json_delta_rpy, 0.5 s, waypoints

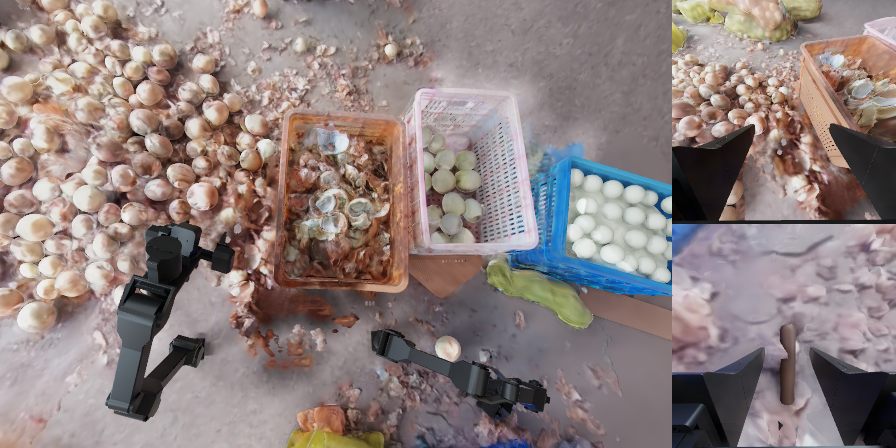R -171 -616 26, -25 27 -93, 71 71 2, 51. L 317 202 380, 73 -24 -64, -30 -95 1, 86. Camera 171 6 1181, 20 -14 -97, -2 -99 14

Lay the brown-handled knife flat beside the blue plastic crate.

{"right": {"position": {"x": -1.1, "y": -1.2, "z": 101.3}, "rotation": {"roll": -0.2, "pitch": 0.1, "yaw": 0.0}}, "left": {"position": {"x": 0.1, "y": 0.1, "z": -0.2}, "rotation": {"roll": 0.0, "pitch": 0.1, "yaw": 0.1}}}
